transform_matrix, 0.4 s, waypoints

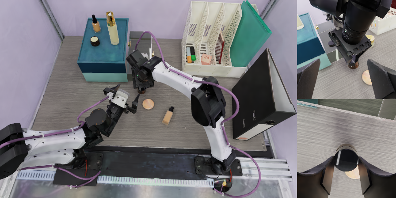R 358 49 78, 45 16 -88, 22 -97 -6, 44. L 256 96 194, 91 -40 10, -38 -91 -17, 84. Camera -128 7 834, 48 1 -88, 4 -100 1
right matrix: 0.866 0.217 0.449 0.358 0.162 -0.974 0.158 0.049 0.472 -0.064 -0.879 0.078; gripper: 0.044
left matrix: -0.157 -0.383 0.910 0.256 -0.121 -0.907 -0.403 0.096 0.980 -0.173 0.097 0.194; gripper: 0.084

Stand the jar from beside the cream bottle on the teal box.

right matrix: 0.879 0.210 0.429 0.333 0.098 -0.958 0.270 0.035 0.467 -0.196 -0.862 0.147; gripper: 0.000
left matrix: -0.195 -0.400 0.896 0.254 -0.100 -0.900 -0.424 0.063 0.976 -0.172 0.135 0.183; gripper: 0.085
